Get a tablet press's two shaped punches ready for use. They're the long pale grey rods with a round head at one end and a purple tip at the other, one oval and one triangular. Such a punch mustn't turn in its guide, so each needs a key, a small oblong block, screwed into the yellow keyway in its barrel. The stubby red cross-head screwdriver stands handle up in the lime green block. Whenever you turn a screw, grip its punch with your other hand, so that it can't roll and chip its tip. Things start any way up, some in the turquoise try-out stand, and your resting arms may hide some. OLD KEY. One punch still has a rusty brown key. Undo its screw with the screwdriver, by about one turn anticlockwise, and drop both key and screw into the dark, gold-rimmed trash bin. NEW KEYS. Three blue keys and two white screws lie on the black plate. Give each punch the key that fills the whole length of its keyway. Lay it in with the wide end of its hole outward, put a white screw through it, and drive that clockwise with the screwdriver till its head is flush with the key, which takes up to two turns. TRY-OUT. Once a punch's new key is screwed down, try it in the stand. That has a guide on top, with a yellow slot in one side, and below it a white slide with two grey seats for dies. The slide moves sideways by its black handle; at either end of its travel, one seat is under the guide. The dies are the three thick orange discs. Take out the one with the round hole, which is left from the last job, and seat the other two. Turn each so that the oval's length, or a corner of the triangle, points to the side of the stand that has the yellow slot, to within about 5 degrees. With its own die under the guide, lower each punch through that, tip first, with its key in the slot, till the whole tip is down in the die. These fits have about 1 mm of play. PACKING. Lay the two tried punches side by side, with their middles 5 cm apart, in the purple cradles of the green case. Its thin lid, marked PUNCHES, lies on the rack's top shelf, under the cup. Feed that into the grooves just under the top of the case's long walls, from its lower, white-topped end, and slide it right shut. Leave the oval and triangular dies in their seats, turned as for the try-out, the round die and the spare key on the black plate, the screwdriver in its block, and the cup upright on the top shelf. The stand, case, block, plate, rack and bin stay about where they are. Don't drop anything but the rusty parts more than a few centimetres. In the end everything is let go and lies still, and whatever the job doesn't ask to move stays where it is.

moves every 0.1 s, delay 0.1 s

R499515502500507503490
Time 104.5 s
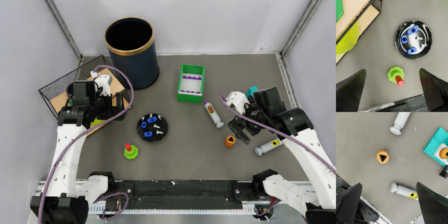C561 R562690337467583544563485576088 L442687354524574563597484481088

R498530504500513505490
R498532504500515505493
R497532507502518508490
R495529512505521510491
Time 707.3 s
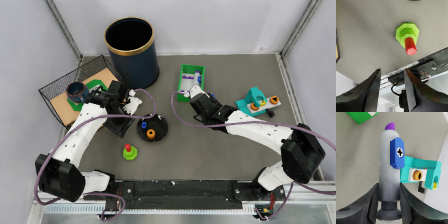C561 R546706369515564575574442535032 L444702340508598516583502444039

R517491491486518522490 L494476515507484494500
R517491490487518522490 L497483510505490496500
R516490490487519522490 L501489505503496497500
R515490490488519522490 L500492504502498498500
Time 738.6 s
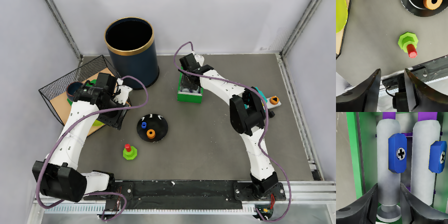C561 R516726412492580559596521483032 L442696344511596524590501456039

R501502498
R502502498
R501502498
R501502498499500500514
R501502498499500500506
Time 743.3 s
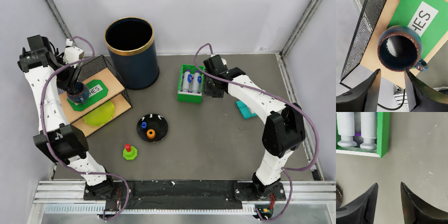C561 R539708385495585552599511492037 L398674377501587549590521461039

R507494491500495498500 L489496517507504502500
R506496492499496498500 L491496516507503502500
R506497492499496499500 L492495515507503501500
R507497492499496499500 L492496514506503501500
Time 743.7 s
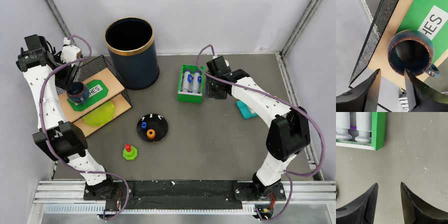C561 R541707383495586551599510494037 L395674380499586551589524461039

R507497492499496499500 L492498513505503501500
R504496494500496499500 L494498512504503501500
R502496497500497499500 L497496510504503500500
R500497498 L498495508504503500500
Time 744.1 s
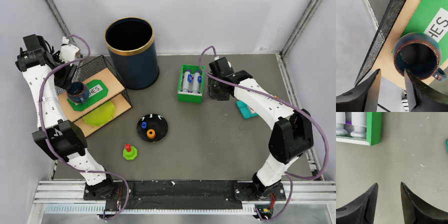C561 R543706381494586551599509495037 L393675382499585552589525461039

R500498499 L499494507504503500500
L499494507504503500500
R500498500 L499494507504502500500
R499498500 L499494507504502500500
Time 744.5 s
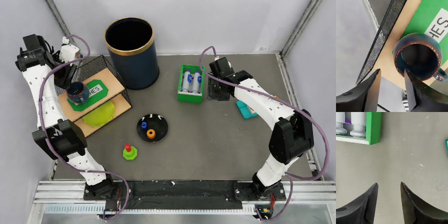C561 R543706381495586551600508496037 L393675382499585553588526460039

R499498500 L500496505503501500500
R499498501 L500499503
R499497501
R499497501
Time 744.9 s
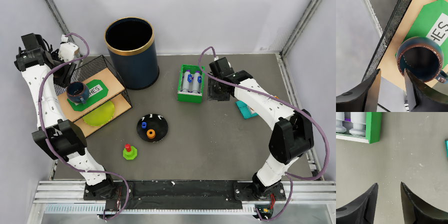C561 R543706380494586550600508498037 L392674384499583556588527460039

R499497502
R499497502
R499497502 L500501499
R499497502 L500501499
R499497502
R499497502
R499497502
R499498502 L500501499
L500501498
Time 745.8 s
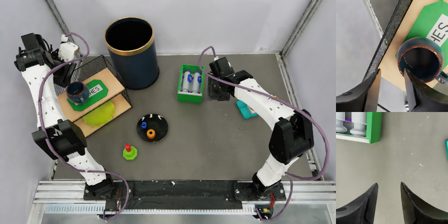C561 R543706380494586551600508498037 L392673384500583556588527460039

L500501499
hold
R510498489499498499500 L500508499
R520496478498496498500 L501516500
R527495469498495497500 L501521501
R526501469496495497500 L501515501
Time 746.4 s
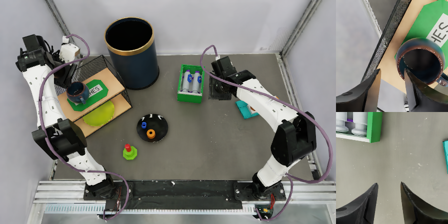C561 R547702378493585553600509499037 L393679384501585553588524459039

R522508471494495496500 L501505502503500501500
R518514474493495496500 L501499503505500502500
R517518474492495495500 L502500501504500502500
R516516475493495496500 L502499500504500502500
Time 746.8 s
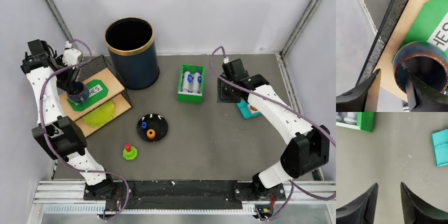C561 R552700372493585552600508502037 L392684384501585552588524459039

R513512479494496496500 L503497500504500502500
R511513482494496497500 L502495500504500502500
R510514483494497497500 L503495499504500502500
R510516483494497497500 L503495499503500502500
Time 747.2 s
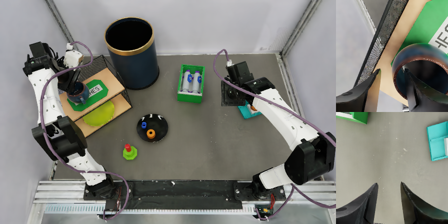C561 R555699368492585551600507505037 L392685385501585553588524459039

R510515483494497497500 L503496498503500501500
R510514484494497497500 L503495499503500501500
R507514487494498497500 L502495498503500501500
R505515489494498497500 L504494498503500501500
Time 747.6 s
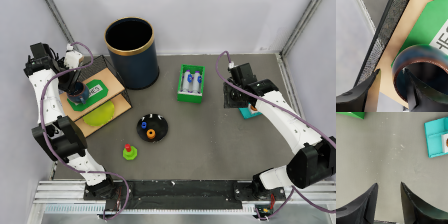C561 R557698366492586551600506506037 L392686385501585553588525459039

R503516490494498497500 L504493498503500501500
R503516491495498498500 L504492498503500501500
R503516491495499498500 L504492498503500501500
R503516492495499498500 L503492498
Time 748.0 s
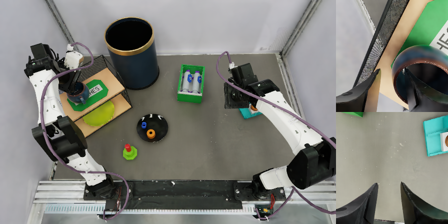C561 R557699365492586550600505506037 L392686385500584554588525460039

R502513494496499498500 L502495498
R501508497
R500505499 L500503500
R500504499 L500503501
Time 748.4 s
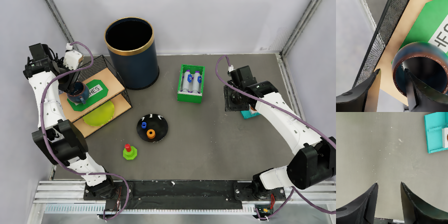C561 R558702364493588547600504507037 L392684384500583556588527460039

R500503500 L500502501
R500502500 L499502501
L500502501
L500502501
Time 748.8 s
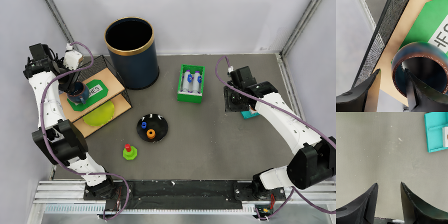C561 R558702363493588547600504507037 L392684384500583556588527461039

L500502501
L500502501
L499502501
L499502501
L500502501499500500460
L500501501499500500460
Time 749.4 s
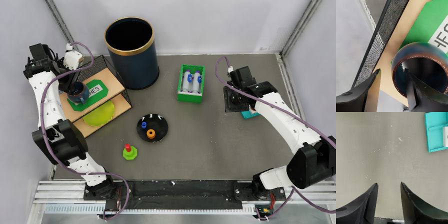C561 R558702363494588546600504507037 L392685384500583555588526460027

L500500500500500500473
L499499500500500501493
L499499500500500501493
L499499500500500501493
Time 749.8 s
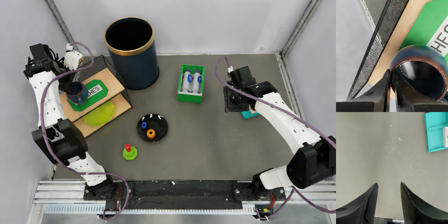C561 R558702363494588546600504507037 L392685384500583555588526460007

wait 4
R510498490499499500500 L500489499
R519495479499497499500 L500478498
R528493468498495498500 L501468497
R523491471499495498500 L502470497
R523490469498493498500 L510471485501502502493
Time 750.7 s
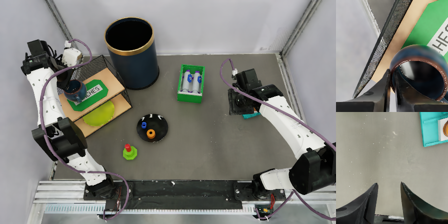C561 R565700357494588547600502508037 L391678385498583555588528461007

R524494467497492498500 L517475474499503502493
R529497460495491497500 L523471466499504503493
R522496467496493498500 L520469471502504503493
R511496477497494498500 L525468469504505504493
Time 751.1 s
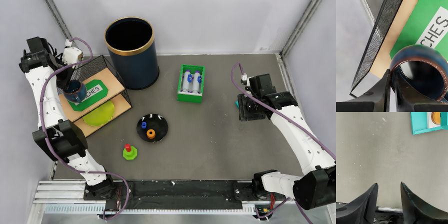C561 R573699350494589545599501512037 L395676379499586551587526458007

R502500487497495499500 L529473467504505504493
R499503492496496500500 L536480464503506503493
R499503493497497500500 L541494463501507501493
R499502494497498500500 L540504465501506500493
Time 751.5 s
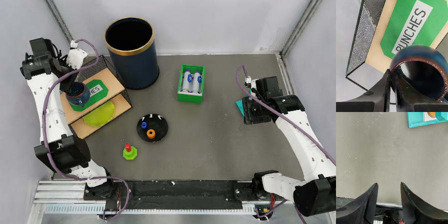C561 R573698348493589544599500515037 L404670371499584554583531454007

R499502495 L539512468501505500493
R499501497 L535520476502504499493
L531523485504503499493
L528526492505502499493
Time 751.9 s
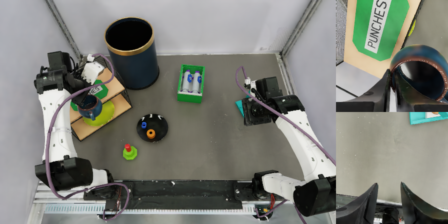C561 R573699347493590542599500515037 L417677361503587549580527446007

L518516499506501499493
L515519503507501499493
L514522506508501499493
L518531504508502498493
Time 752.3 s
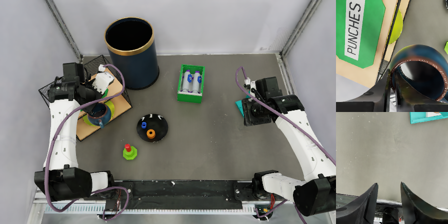C561 R573699346493591542599500515037 L422686359505587549579527444007

L515521504507502498493
L513521508508501498493
L511522512509501498493
L514533511508502498493
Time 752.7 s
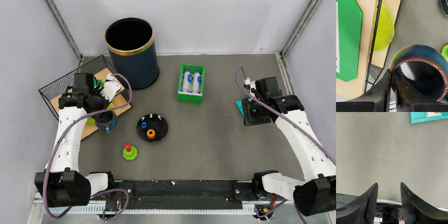C561 R573699346493591542599500516037 L426696358507587549577526442007

L511524508507502498493
L510523511508501497493
L509523515509501497493
L511532515508502497493
